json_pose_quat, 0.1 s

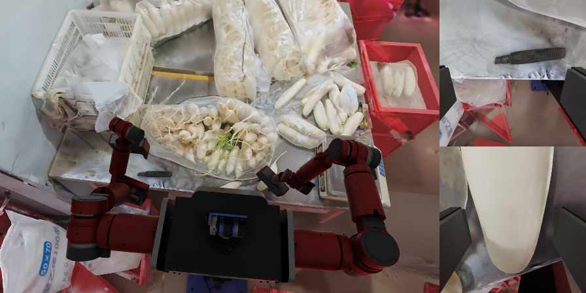R 354 -197 45, 19 15 -97, -62 -74 -24, 61. L 386 429 204, 3 0 -100, -3 -100 0, 78. Camera -104 13 1317, 45 3 -89, 9 -100 1
{"right": {"position": [0.354, -0.197, 0.045], "rotation": [0.105, -0.931, 0.342, -0.064], "gripper": 0.061}, "left": {"position": [0.386, 0.429, 0.204], "rotation": [0.002, 1.000, -0.014, 0.014], "gripper": 0.078}}

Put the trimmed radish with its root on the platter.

{"right": {"position": [0.354, -0.196, 0.041], "rotation": [0.106, -0.932, 0.341, -0.063], "gripper": 0.059}}
